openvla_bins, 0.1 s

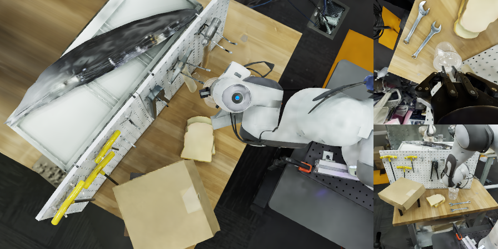R 100 -124 1318, -8 -16 98, -97 23 -4, 26. Camera 1410, 0 -16 -99

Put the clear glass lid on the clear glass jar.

128 128 129 132 127 128 0
